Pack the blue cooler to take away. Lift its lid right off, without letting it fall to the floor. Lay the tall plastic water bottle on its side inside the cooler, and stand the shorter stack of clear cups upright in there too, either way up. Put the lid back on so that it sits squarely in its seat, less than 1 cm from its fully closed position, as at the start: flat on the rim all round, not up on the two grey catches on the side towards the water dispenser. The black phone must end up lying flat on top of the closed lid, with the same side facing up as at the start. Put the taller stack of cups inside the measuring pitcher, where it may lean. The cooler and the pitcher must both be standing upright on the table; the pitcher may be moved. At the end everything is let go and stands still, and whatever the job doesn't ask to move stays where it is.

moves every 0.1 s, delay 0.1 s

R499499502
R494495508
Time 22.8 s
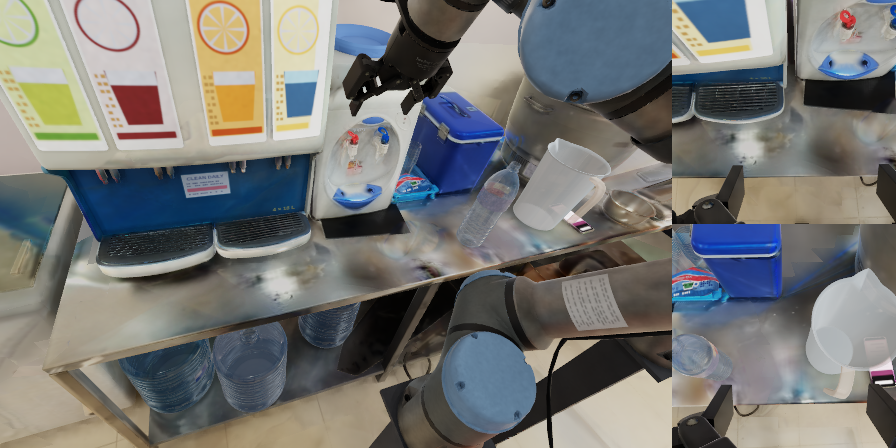C544 R691560438485587546594499533088 L520560376483588545594501534087

R488490517499500500500
R480484526498500499500
R474482535497500499500
R467482544497499498500
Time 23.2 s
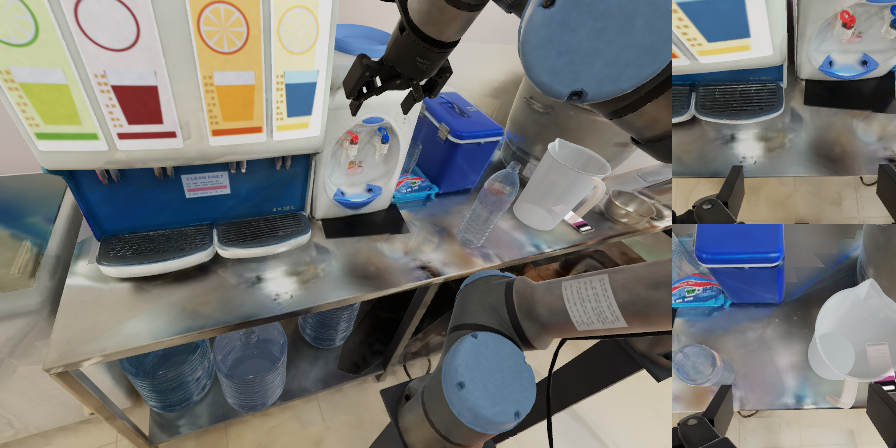C544 R686556445485588545595499533088 L520560376483588545594501534087

R462484554496499499500
R457488562496499498500
R453494569495500499500
R450501574495500498500
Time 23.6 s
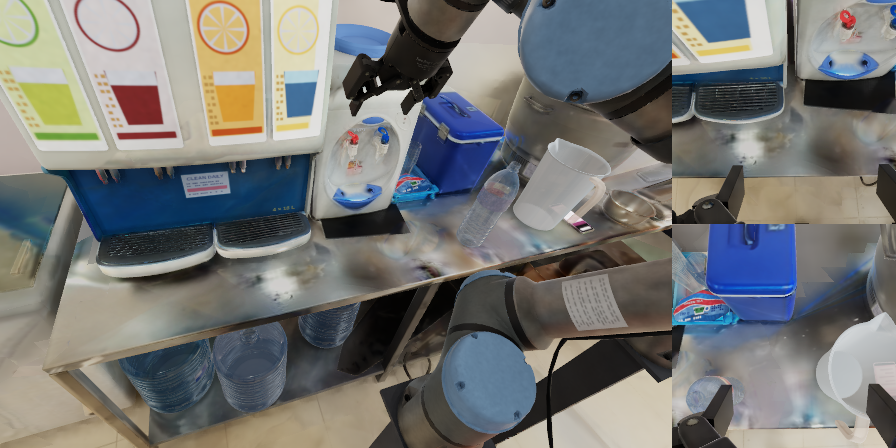C544 R671551464487590540594499534088 L520560376483588545594501534087

R448510579495500498500
R447520582495499498500
R447531584495499498500
R450542583494499499500
